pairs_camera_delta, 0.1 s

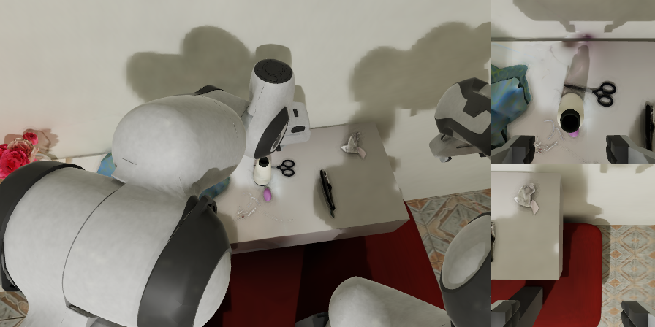R 486 -20 787, 0 46 89, 99 -13 6, 78. L 49 -38 884, 0 45 89, 99 -12 6, 55. Camera 947, 0 -45 -89

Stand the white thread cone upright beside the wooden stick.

R: position x=+0 y=+0 z=+0 rotation rx=-0.1 ry=+0.0 rz=+0.0 grip=+1 | L: position x=+0 y=+5 z=+6 rotation rx=+0.1 ry=+0.0 rz=+0.0 grip=-1
